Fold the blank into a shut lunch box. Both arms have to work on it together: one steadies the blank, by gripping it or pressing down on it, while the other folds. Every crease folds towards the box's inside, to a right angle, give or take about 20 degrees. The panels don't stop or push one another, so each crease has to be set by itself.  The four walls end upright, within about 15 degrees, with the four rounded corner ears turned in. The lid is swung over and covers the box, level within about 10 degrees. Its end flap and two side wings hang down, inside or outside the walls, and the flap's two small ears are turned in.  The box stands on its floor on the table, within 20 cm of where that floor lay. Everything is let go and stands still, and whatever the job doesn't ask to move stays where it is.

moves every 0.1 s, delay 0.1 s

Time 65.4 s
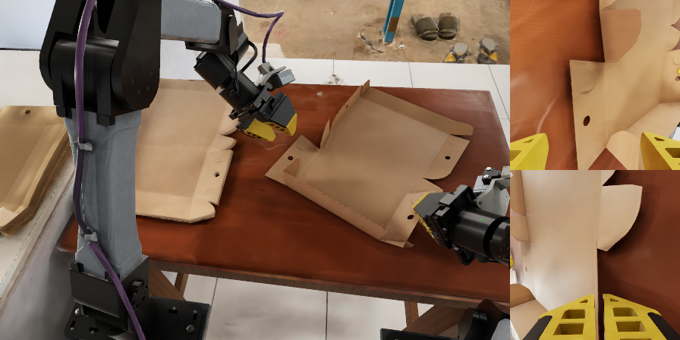C554 R558629321464563568552575458002 L505625357565569468555428458059

R501497502 L505506489
R500497502 L506506490
R500497502 L506505490497500499500
R500497502 L508504489497500499500
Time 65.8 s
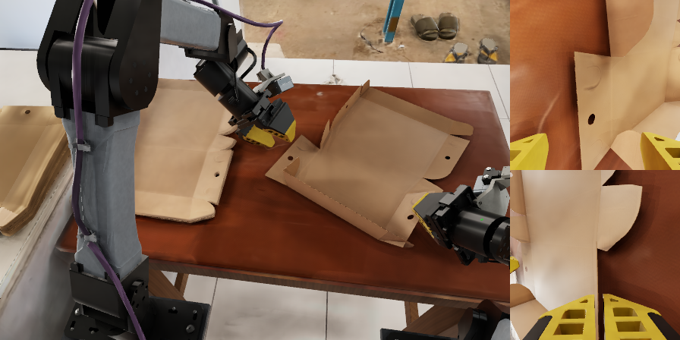C554 R558629321464563568552575458002 L505627357565569468555429456059

R501497502 L509503488496500499500
R501497502 L508501489496500499500
R501498502 L506500490495499499500
R501498502 L504500490495499499500
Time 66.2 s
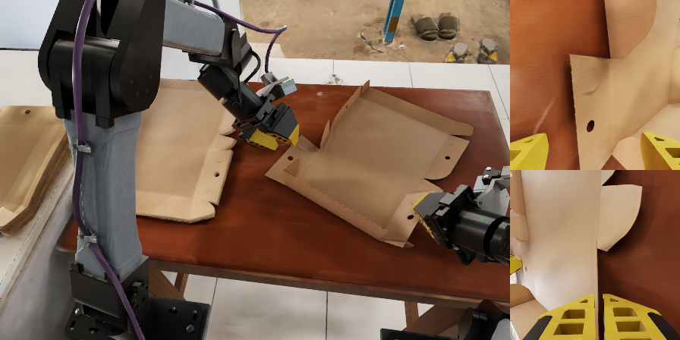C554 R558629321463564568552575458002 L507628356565569469555429455059

R501498502 L504499490495499499500
R501498502 L504499491495500499500
R501498502 L504499491495500499500
R501498502 L503499492495500499500
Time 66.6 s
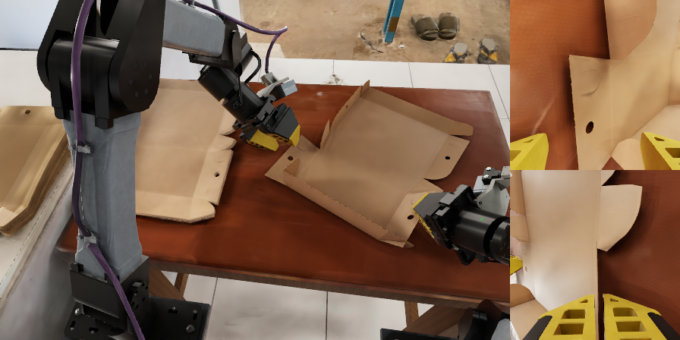C554 R558629321463564568552575458002 L507628355565569469554429456059

R501498502 L501500493495500500500
R501498502 L500500494496500500500
R500498502 L499501494497500501500
R500498502 L499501495497500501500
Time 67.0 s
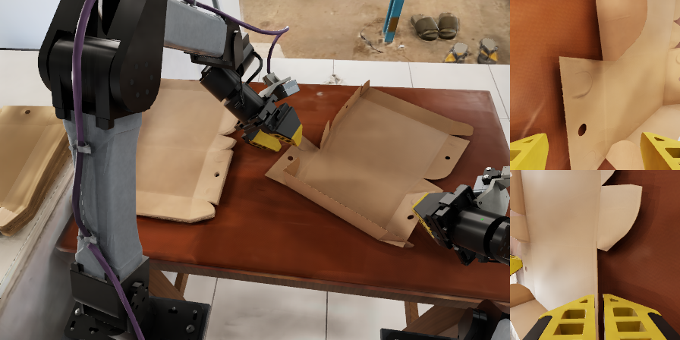C554 R558629321463564568552575458002 L508628355566568468554427457059

R501498502 L498501495
R501498502 L499501497
R500498502
R501498502
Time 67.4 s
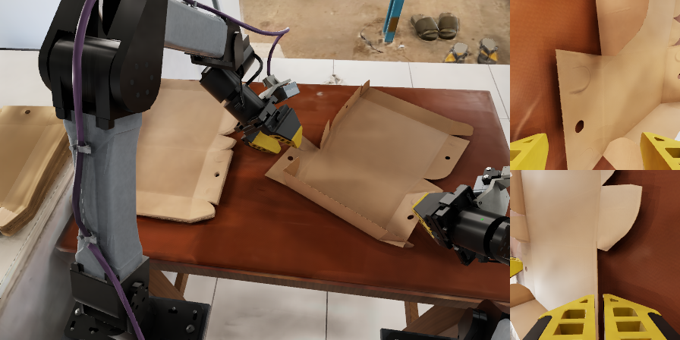C554 R558629321463564568552575458002 L508628354566567467554427459059

R501498502
R501498502 L501502498
R500498502 L503504496
R500498502 L505503496
R501498502 L507503497
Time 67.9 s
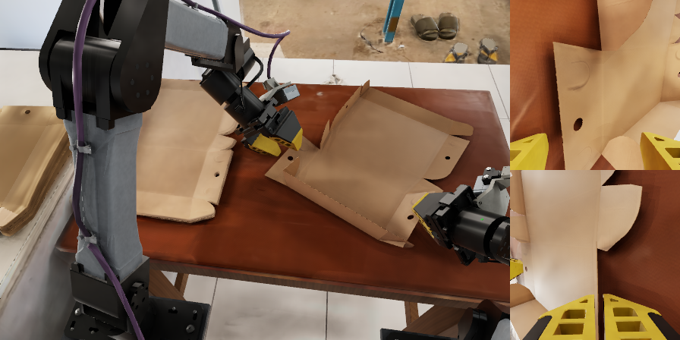C554 R558629321463564568552575458002 L509628351565567465554426461059

R501498502 L508502498
R501498502 L510502498503500500500
R500499502 L512497499504500500500
R500500501501500498499 L514493499505500499500
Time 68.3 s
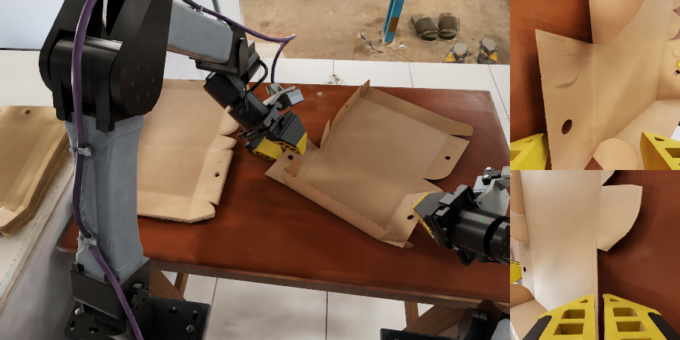C554 R558629320463564568552575458002 L510628349565566463555425462059

R500502501500500498499 L514489500506500499500
R501503501499500497499 L513485502506500498500
R501503500 L512485504507499498500
R501502501 L510487505506499498500
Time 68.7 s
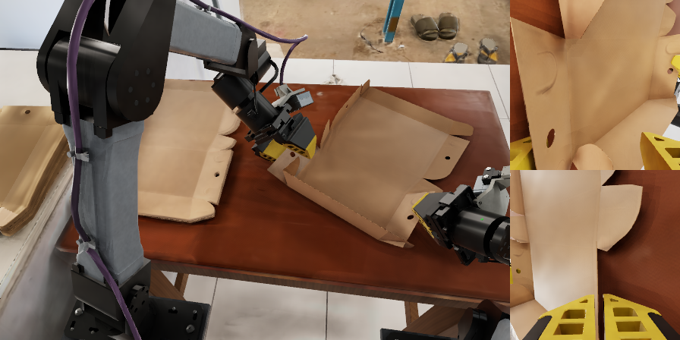C554 R558629321464564568552574458002 L514625345564567462555426462059

R501502501 L507491507506499498500
R501502501 L504496509506499498500
R501502500 L500501512506500498500
R501502500 L498504514506500498500
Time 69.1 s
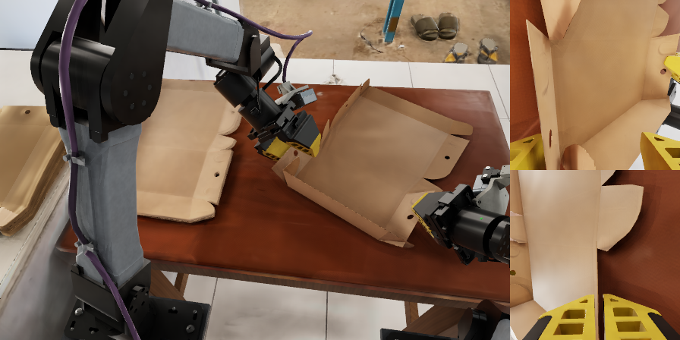C554 R558629321464564567553574458002 L515624345564567462555426463059

R501502500 L497506515506500498500
L496508515506500498500
L495510516506500498500
L494512517506500498500
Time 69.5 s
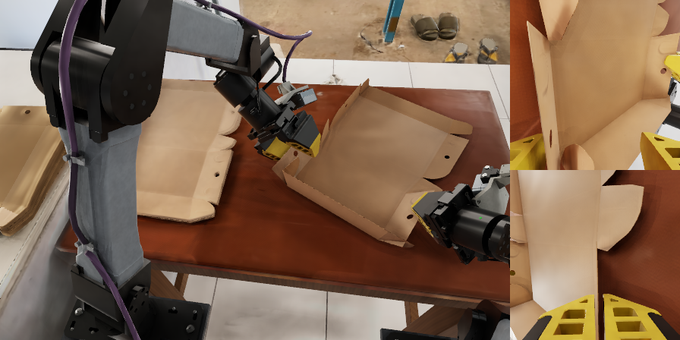C554 R558629321464565567553574458002 L514624345564567463555426462059

L494514517505500498500
L495515516505501499500
L496515514504501499500
L497514513504501499500
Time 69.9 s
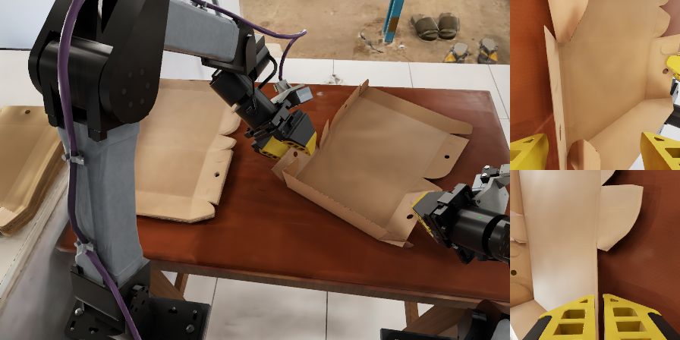C554 R558629321464565567553574458002 L513625346565567463554426461059

L498512513504500499500
L498512514504500499500
L498512514504500499500
L498512513504500499500
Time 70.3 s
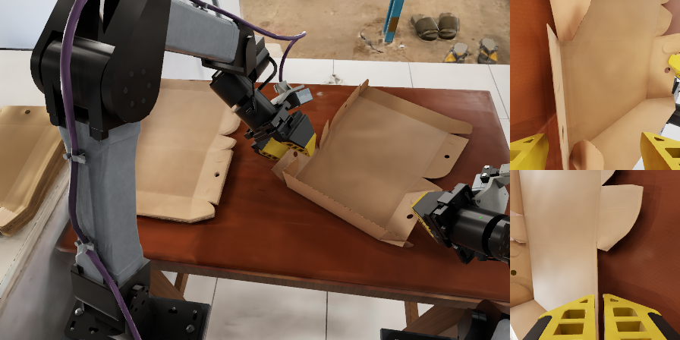C554 R558629321464565567553573458002 L513626346565567463554426461059

L499509513504500499500
L500504510504500499500
L502500508504500500500
L502499506
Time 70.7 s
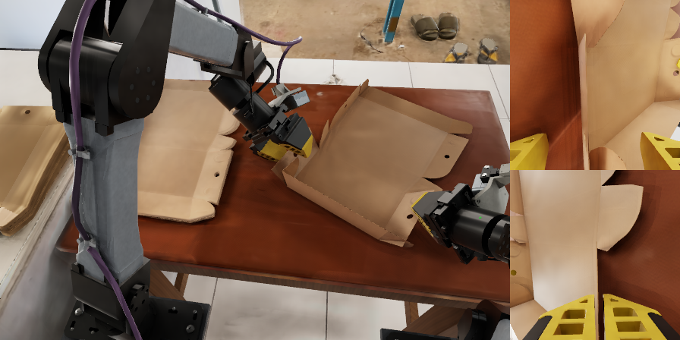C554 R558629321464565567553573458002 L512628349565567465554426459059

L501499504
L500501501
hold
L499501499
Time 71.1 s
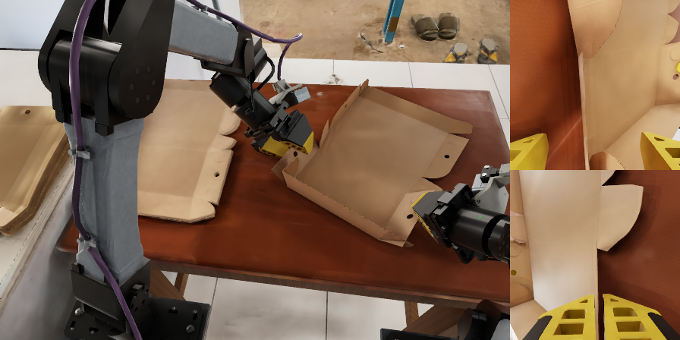C554 R558629321464565567553573458002 L513628350566567466553427458059

hold
hold
hold
hold
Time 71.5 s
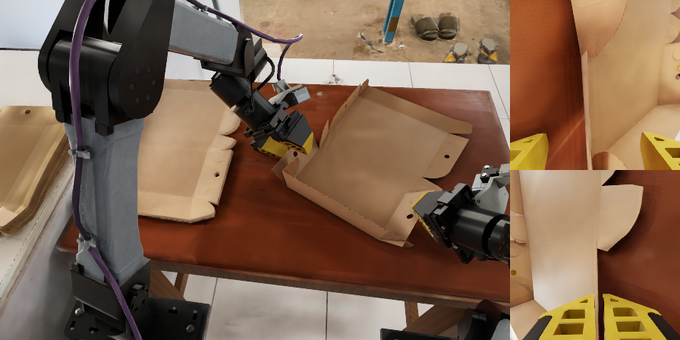C554 R558629321464565567553573458002 L512628350565568466554427458059

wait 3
R502492498500501500539 L498501500499500500460
R504482498500501500539 L496503501499500500460
R511474492501500500524 L494504501499500500460
R518468487 L493505502499499500480
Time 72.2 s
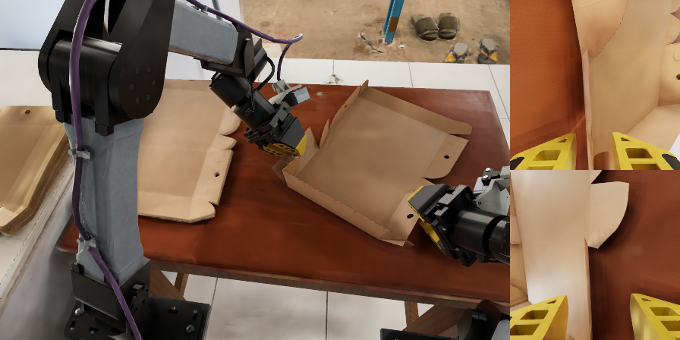C554 R561628318469569565552570451039 L512629350565568466554427458003

R524468502503495502500 L493504502500500499495
R519469518503489504500 L494503501
R513473527504486506500 L496503500
R516475532505487506500 L497503499
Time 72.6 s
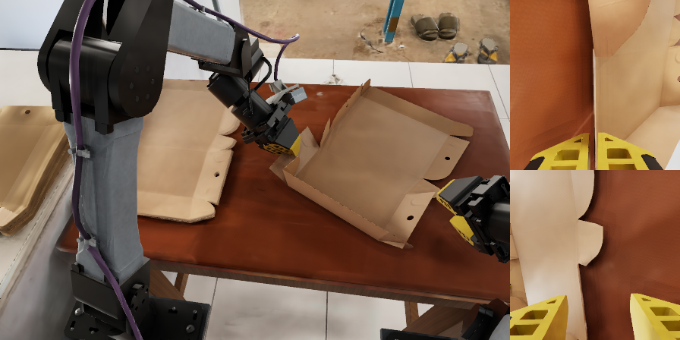C554 R569626320466574558552566446039 L511629351565568467555427458001

R520472536507489505500 L497503499
R521471536508490504500 L497503499
R521473537507491505500 L498504499
R521476536505491506500 L498504499
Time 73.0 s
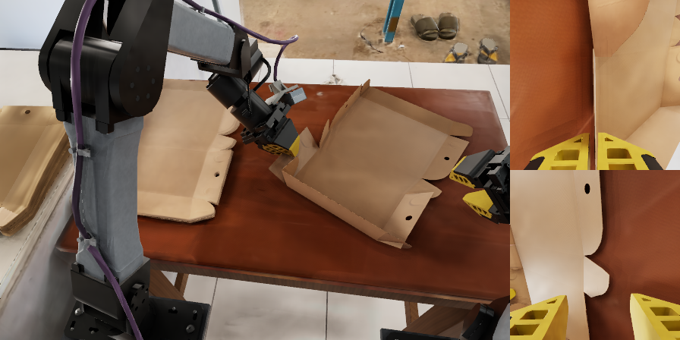C554 R577623330461575554556565449039 L511629351565568467554427458001

R518478533505492507500 L499504498
R519480534505492507500 L500503498
R519481534504492508500 L500503498
R517482533504493508500 L500503498
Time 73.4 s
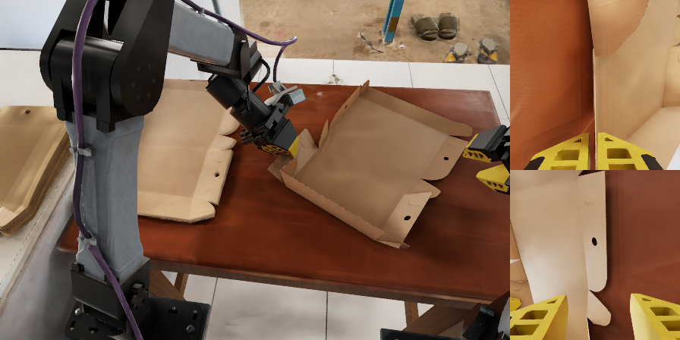C554 R587623341456577547558564450039 L511630351565568467554427457001

R517483533503493508500 L500503498
R516485533502493509500 L500503498
R515486532502494509500 L500503498
R515488532501494509500 L500502498
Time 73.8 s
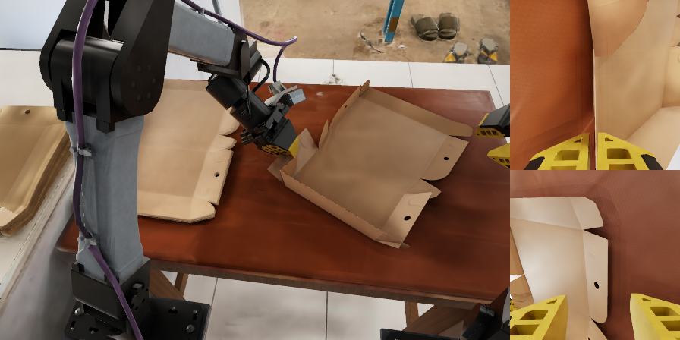C554 R594623351453577542560563451039 L511630351565568467554427457001

R512489528500494509500 L500502498
R512489529500494509500 L500502498
R504489518501495508500 L500502498
R496487508502497508500 L500502498
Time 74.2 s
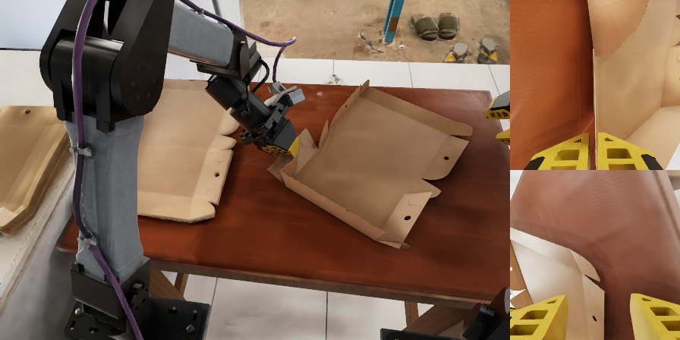C554 R601625360449577538560563451039 L511630351566567467553427458001

R491486501502498507500 L499502499
R492485503504498507500 L499502499
R493485505505499506500 L499502499
R494485506505499505500 L499502499
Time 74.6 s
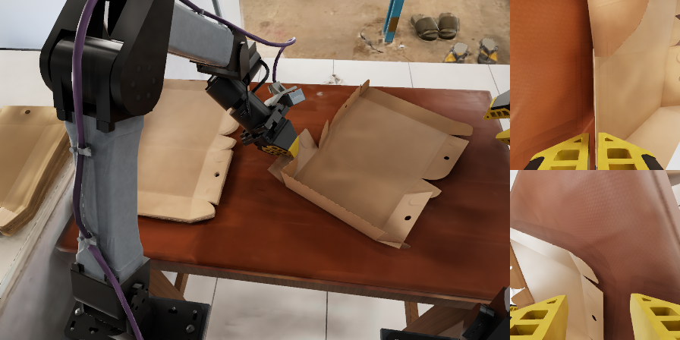C554 R600624359447577535560563451039 L511630351566567467553427458002

R495487506505499505500 L499502499
R494495508504499506500 L499502499
R493504508502499506500 L499502499
R493513507499498505500 L499502499
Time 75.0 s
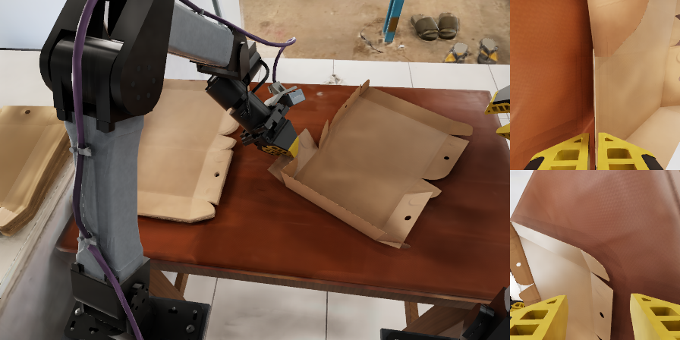C554 R600622361445575537558567453039 L511630351566567467553426458002

R493515506498498504500 L499502499
R493511505499498503500 L499501499
R493506505
R493505505500499502500 L499502499
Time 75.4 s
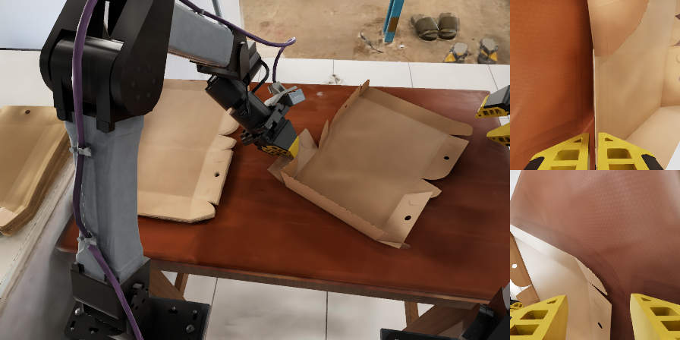C554 R598626362442574534558567453039 L511630351566567467553426458002

R493506505499499503500
R493508506499499503500
R494507504
R495504502
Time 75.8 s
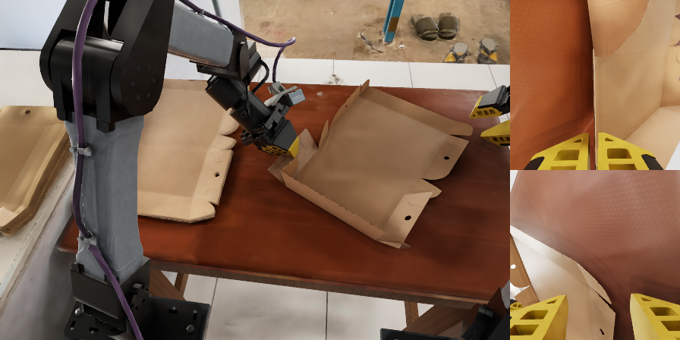C554 R596628363441574532558567453039 L511630351566567467553426458002

R497502502
R498501501
R498501501
R499502501
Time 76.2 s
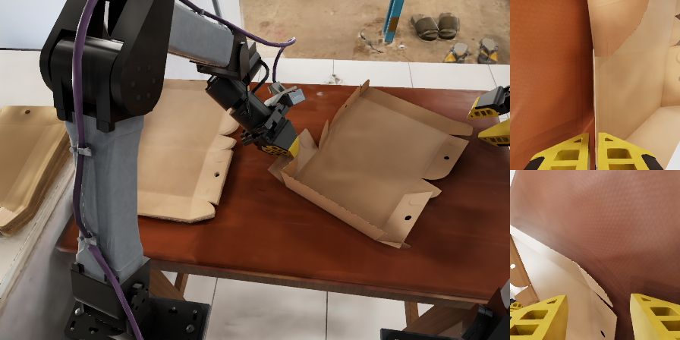C554 R596628363440573532557567454039 L511630351566567467553426458002

R499502501
R499502500
hold
hold
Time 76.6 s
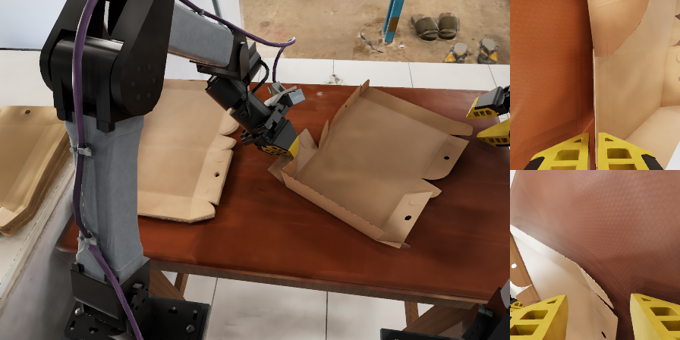C554 R595628363439573532557568454039 L511630351566567467553426458002

hold
R496501501
R491502501
R488502502500498500500
R488501503
R491497505502497498500
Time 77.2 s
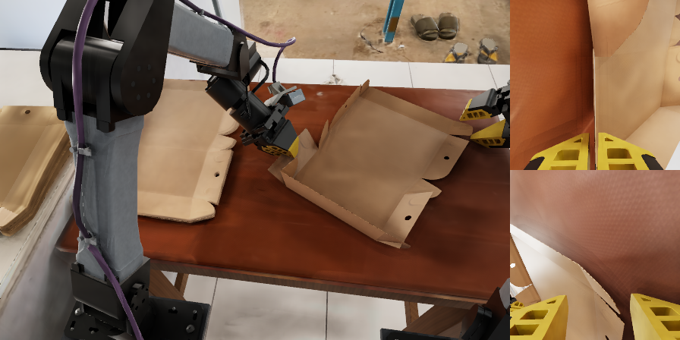C554 R592630364438572530557568454039 L511630351566567467553426458002

R493496505502498498500
R494494505503498498500
R494492505503498498500
R495486505504498497500
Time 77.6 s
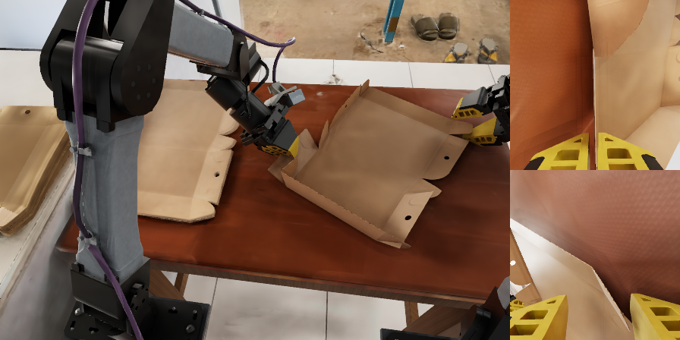C554 R589630365437572529558568455039 L511630351566567467553426458002

R495481505505498496500
R499482501501499491500
R503483498496500486500
R504484497491501480500
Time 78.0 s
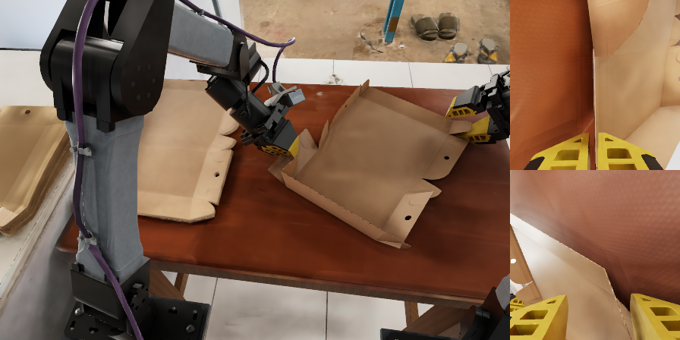C554 R586629365438574526560566455039 L511630351566567467553426458002

R505484498488502477500
R506485498486503475500
R508484498485503475500
R511484496485504475500
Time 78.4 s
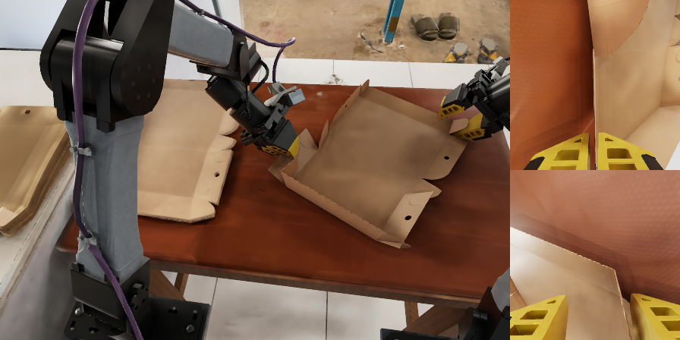C554 R584630366452586515571548449039 L511630351567567467553426458002

R512484495484504475500
R513489494483504475500
R513493493482504475500
R513503491482504478500
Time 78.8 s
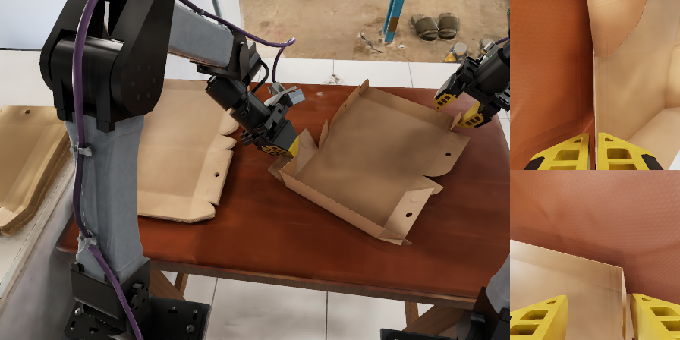C554 R584625369471595506578528443039 L511630351567567466553426458002

R513510488483505481500
R514512486484504484500
R515509488486504484500
R514504491490503486500
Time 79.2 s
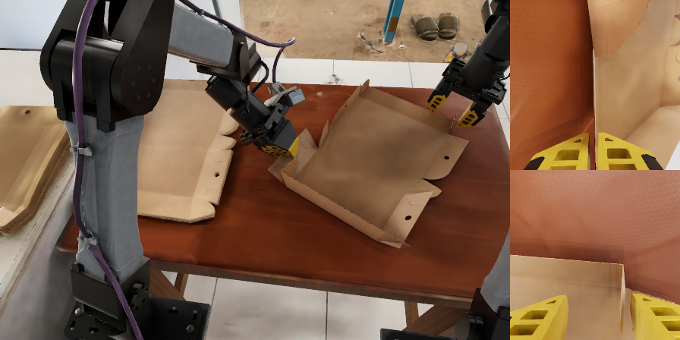C554 R584629368481598495578512439039 L511630351567567466553426458002

R513501491493502489500
R512498491495501491500
R512498492495501493500
R512498493496501493500
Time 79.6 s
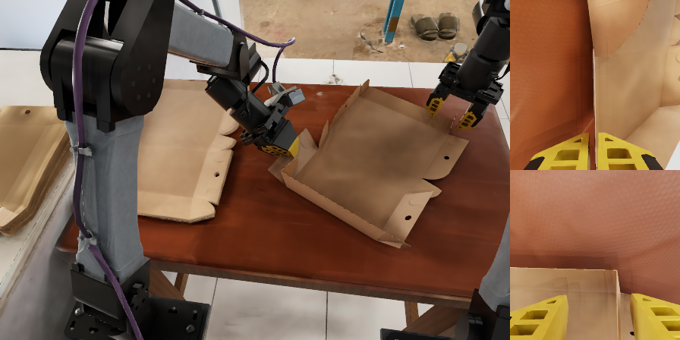C554 R585630367485599492578507438039 L511630351567567466553426458002

R511498493496501494500
R510498494497500494500
R508498496498500496500
R506499498499500497500
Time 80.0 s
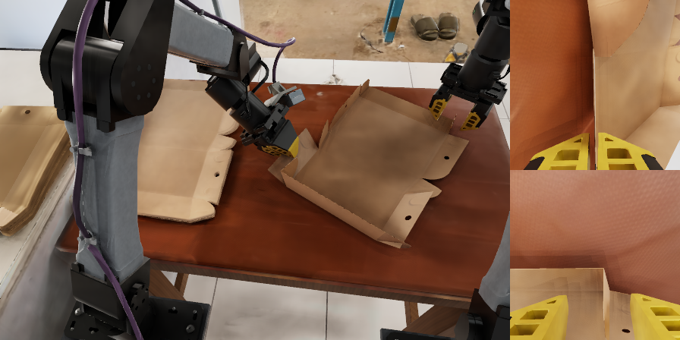C554 R587629366490599489578501438039 L511630351567567466553426458002

R503499499
hold
hold
hold
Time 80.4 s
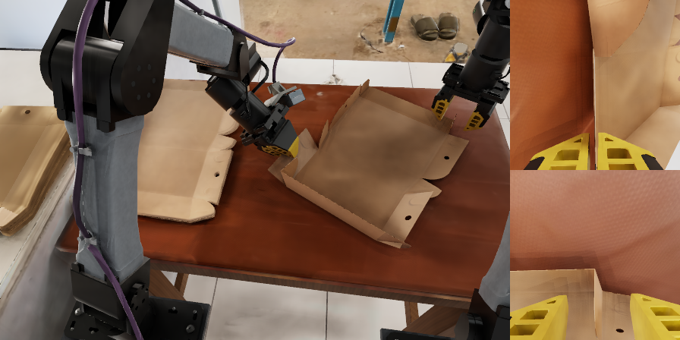C554 R587629366491599488578500438039 L511630351567567466553426458002

hold
R501499501500500501461
R501499501500500501461
R500499502500500501484
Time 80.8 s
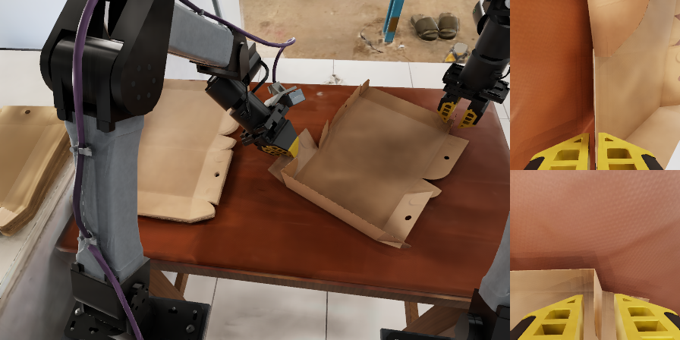C554 R587629365491599488579499439004 L511630351567567466553426458002

R500500503
R500500506504502498500
R502500509508502495500
R502499508512502492497
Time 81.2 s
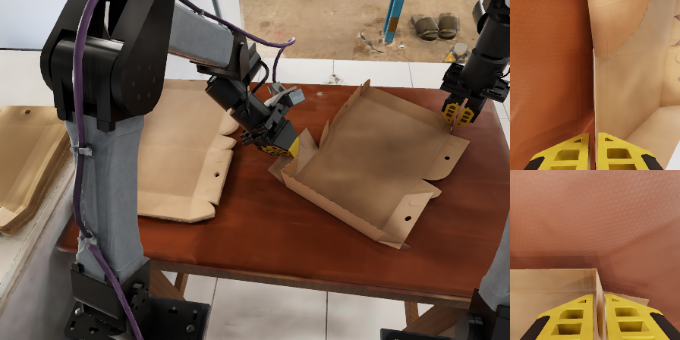C554 R588630365492599487579499439004 L511630351567566466552426458002

R502495508516502489497
R502494508518503488498
R502493508519504487498
R501493508520505487498
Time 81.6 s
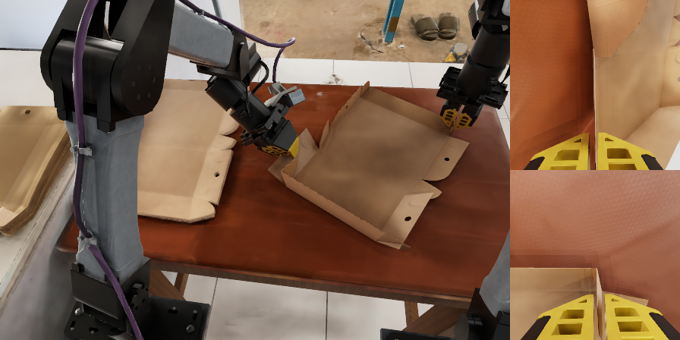C554 R587629365502600499581498442003 L511630351567566466552426458001

R501492508521505487498
R501492508522505487498
R501492507522505488498
R501491507523506488498
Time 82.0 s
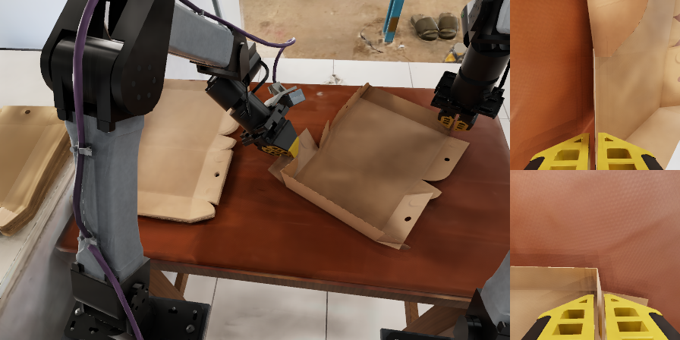C554 R587629364515598515581496442003 L511630351567566466552426458001

R500491507523506488498
R500491507523506488498
R500490507523505489498
R500490507523505489498
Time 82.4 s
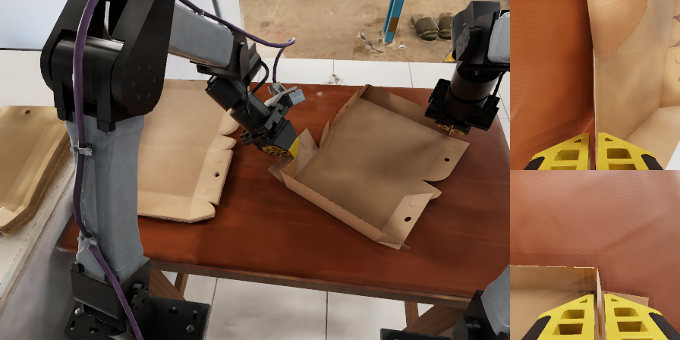C554 R586629363527592530581495442003 L511630351567566466552426458001

R500490506523505490498
R499490505522505490498
R499490505522504491498
R499490505522504491498
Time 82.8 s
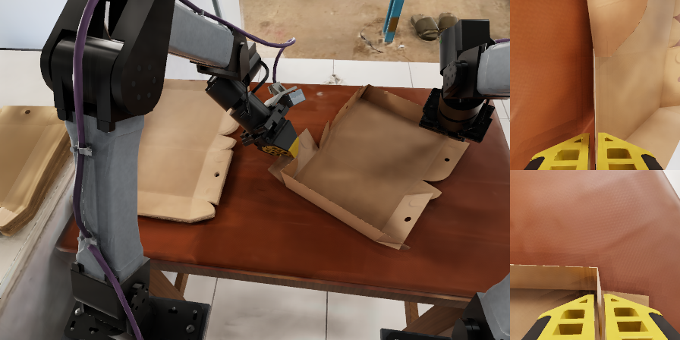C554 R585629362539581544580493441003 L511630351567566466552426458001

R499490504522504491498
R499490504522503492498
R499490504522503493498
R499490504521502493498
